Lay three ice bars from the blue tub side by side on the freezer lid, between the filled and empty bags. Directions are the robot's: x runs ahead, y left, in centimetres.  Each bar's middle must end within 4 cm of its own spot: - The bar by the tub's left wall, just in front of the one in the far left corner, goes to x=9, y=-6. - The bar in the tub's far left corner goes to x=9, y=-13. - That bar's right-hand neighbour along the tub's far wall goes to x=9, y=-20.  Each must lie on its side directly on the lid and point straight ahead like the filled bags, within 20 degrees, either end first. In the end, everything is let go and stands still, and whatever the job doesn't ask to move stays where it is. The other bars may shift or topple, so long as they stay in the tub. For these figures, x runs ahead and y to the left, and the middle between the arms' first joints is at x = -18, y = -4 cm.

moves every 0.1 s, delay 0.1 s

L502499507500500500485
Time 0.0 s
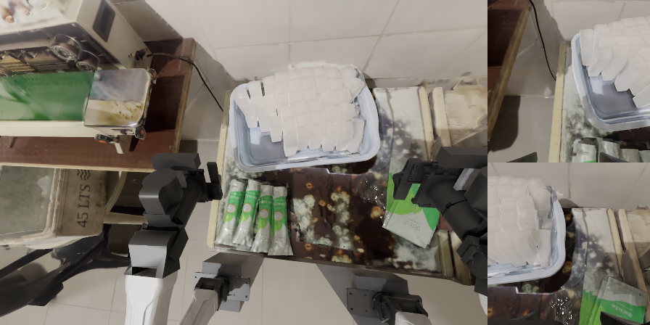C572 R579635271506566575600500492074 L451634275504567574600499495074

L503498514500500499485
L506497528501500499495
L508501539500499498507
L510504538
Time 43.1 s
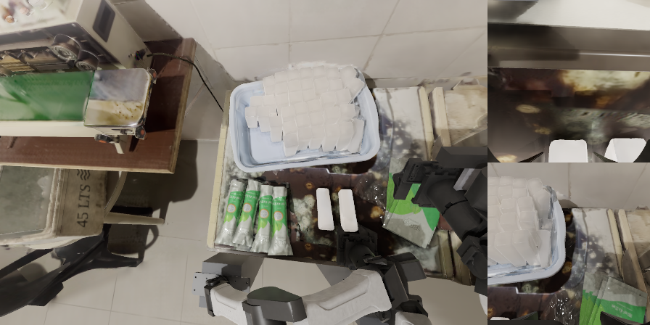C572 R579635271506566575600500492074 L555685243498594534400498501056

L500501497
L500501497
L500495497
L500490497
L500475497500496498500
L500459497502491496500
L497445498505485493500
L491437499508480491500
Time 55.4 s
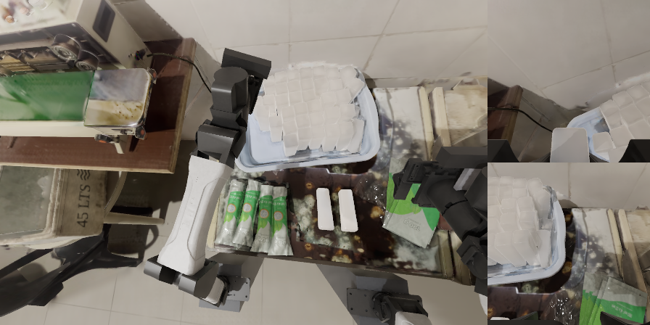C572 R579635271506566575600500492074 L475621330499547588589541479037

L501491463496514529490
L499486457497514529490
L498478451498514528490
L498474449499514527490
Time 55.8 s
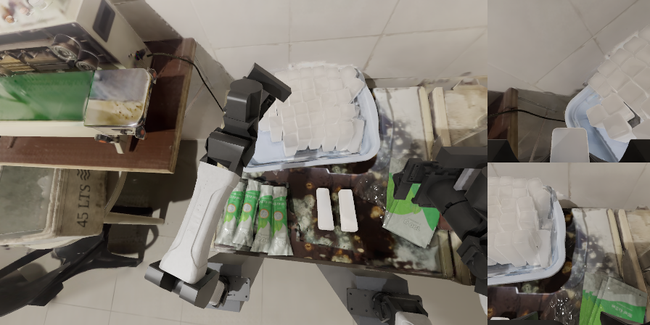C572 R579635271506566575600500492074 L477626324500554584574557464037

L499475447498514526490
L499480446497514526490
L499485445496514526490
L499489444495515527490
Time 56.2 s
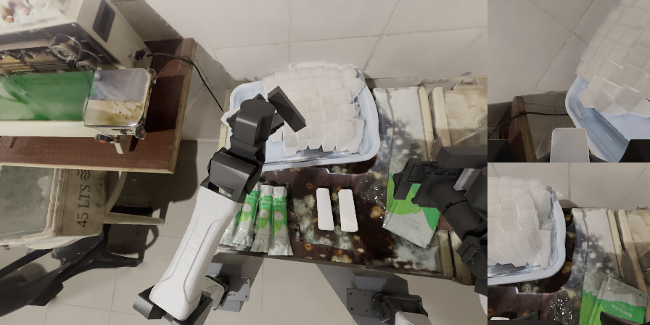C572 R579635271506566575600500492074 L480621310502557582550570450037

L499490444495515527490
L499491445495515527490
L499493445495515526490
L498496445495516526490
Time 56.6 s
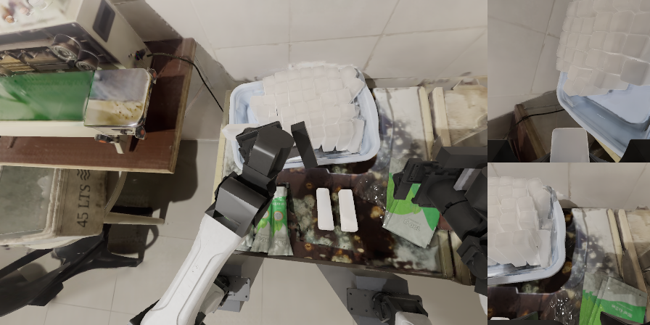C572 R579635271506566575600500492074 L484621298503562578527575439037

L498500445495516526490
L498503446495516526490
L499506448495516526490
L499509449496516525490
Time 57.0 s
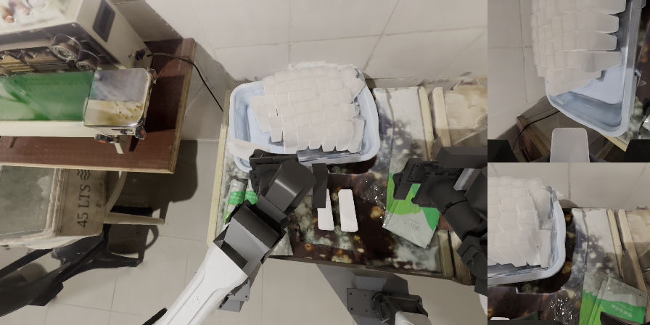C572 R579635271506566575600500492074 L489623284504568573500573432037

L494505462498511520490
L493506463498511519490
L495507463499512519490
L493506467500510517490
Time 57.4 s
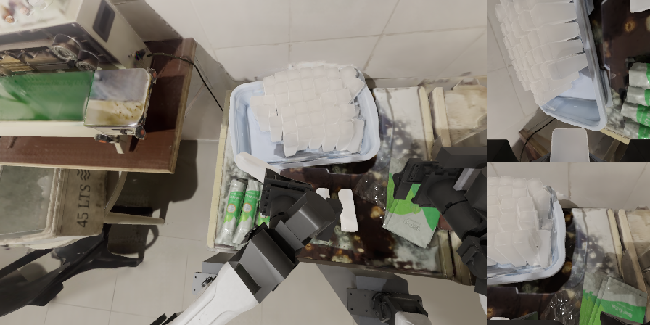C572 R579635271506566575600500492074 L494628272503573568475567430037

L497510465499512517490
L498512466499513518490
L494509472500510516490
L497513471499513517490
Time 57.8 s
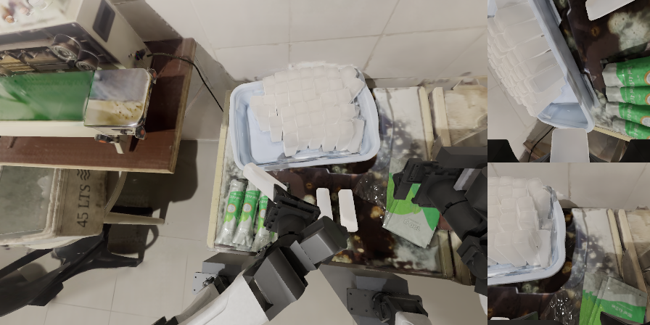C572 R579635271506566575600500492074 L499634262503577564457559432037

L498516472499514517490
L496513477500512515490
L501516476500514516490
L504518477500515517490
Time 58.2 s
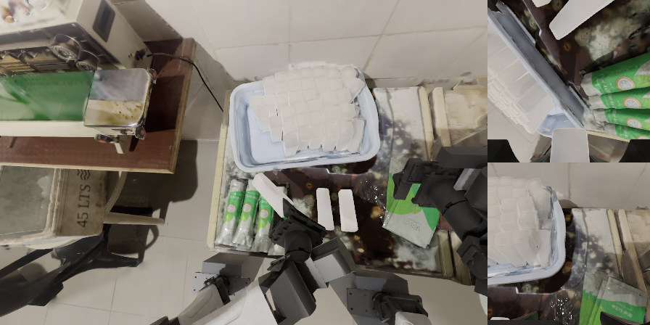C572 R579635271506566575600500492074 L502640256503580561442551436037

L502516481500513515490
L506522482499515516490
L508526484499516517490
L506522487499514515490
